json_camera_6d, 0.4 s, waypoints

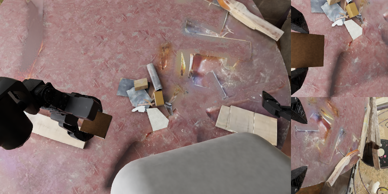R 386 -32 699, -23 -57 79, 96 -27 8, 92. L -155 85 753, 39 38 84, -29 91 -28, 74. Camera 854, 0 -31 -95
{"right": {"position": [0.386, -0.032, 0.699], "rotation": [-0.165, -0.779, -0.605, 0.960, -0.268, 0.084], "gripper": 0.092}, "left": {"position": [-0.155, 0.085, 0.753], "rotation": [0.873, 0.130, -0.471, -0.288, 0.915, -0.283], "gripper": 0.074}}

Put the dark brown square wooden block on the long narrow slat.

{"right": {"position": [0.386, -0.032, 0.699], "rotation": [-0.165, -0.779, -0.605, 0.960, -0.268, 0.084], "gripper": 0.092}, "left": {"position": [-0.250, 0.117, 0.784], "rotation": [0.820, 0.107, -0.562, -0.317, 0.903, -0.291], "gripper": 0.033}}
